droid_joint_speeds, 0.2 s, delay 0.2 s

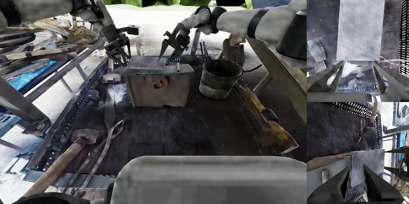R joints -87 17 -72 -46 41 -70 -91, 500 22 765, -29 53 -80, 14 85 51, 34. L joints -90 52 -69 -81 29 15 -83, 529 183 754, -4 -37 -93, -100 7 1, 73. Torso joints 257. Base. Camera 66 60 977, 68 1 -73, 1 -100 -1

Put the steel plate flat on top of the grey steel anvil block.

[0.02, -0.01, 0.02, 0.04, 0.00, -0.01, -0.04, 0.65, -0.04, -0.06, -0.06, 0.07, 0.01, -0.04, 0.01, 0.19, 0.000, 0.000, 0.000, 0.00]
